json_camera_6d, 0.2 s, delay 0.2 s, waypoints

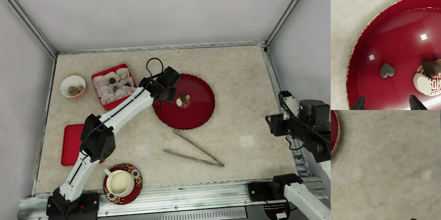R 399 28 771, -10 -26 96, 99 -13 7, 44. L 1 -76 959, 14 -5 99, 97 22 -12, 48. Camera 927, 0 -40 -92
{"right": {"position": [0.399, 0.028, 0.771], "rotation": [-0.113, -0.957, -0.266, 0.989, -0.135, 0.066], "gripper": 0.044}, "left": {"position": [0.001, -0.076, 0.959], "rotation": [0.208, -0.975, -0.078, 0.969, 0.217, -0.122], "gripper": 0.048}}

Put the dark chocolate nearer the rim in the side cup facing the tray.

{"right": {"position": [0.399, 0.029, 0.772], "rotation": [-0.116, -0.956, -0.270, 0.988, -0.138, 0.065], "gripper": 0.044}, "left": {"position": [0.002, -0.075, 0.962], "rotation": [0.210, -0.974, -0.087, 0.970, 0.218, -0.105], "gripper": 0.048}}
